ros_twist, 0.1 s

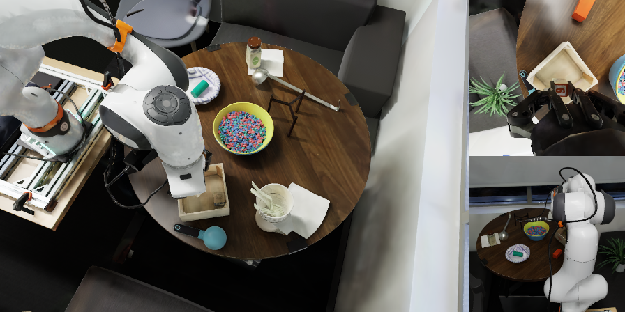R 555 -65 111, 0 0 -100, 22 97 0, 30. Camera 738 -277 817, -15 41 -90, 93 36 1

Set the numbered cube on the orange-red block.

twist: {linear: {x: 0.004, y: 0.003, z: 0.001}, angular: {x: 0.00, y: 0.00, z: 0.00}}
gripper: {position: 0.000}
